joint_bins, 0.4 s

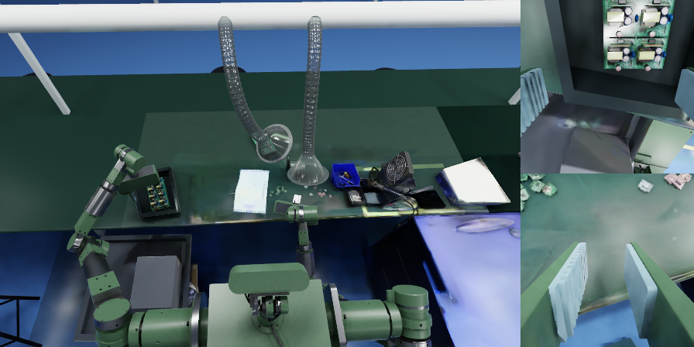R joints 121 -115 -101 -102 -38 103 14, 502 -166 67, 55 -21 -81, -29 -96 5, 25. L joints -142 -57 128 -93 -57 116 -55, 551 459 121, 0 0 -100, 30 -95 0, 86. Camera -141 33 1258, 57 -4 -82, -4 -100 1

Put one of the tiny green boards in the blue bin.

175 122 134 217 141 122 186 73 128 128 128 128 128 128 128 255
